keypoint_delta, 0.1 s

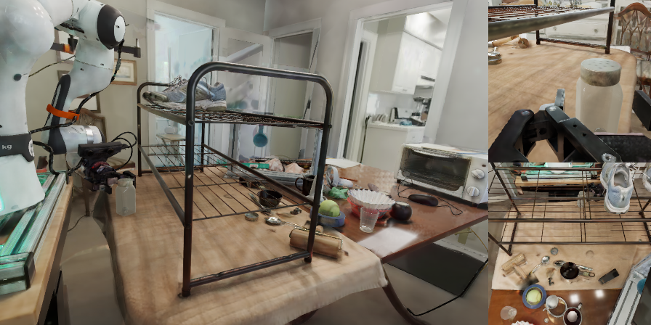R -352 280 757, 78 9 -62, -62 0 -79, 72. Camera 358, 1 23 97, 100 -7 0

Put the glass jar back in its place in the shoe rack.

R498500500497501497503500504
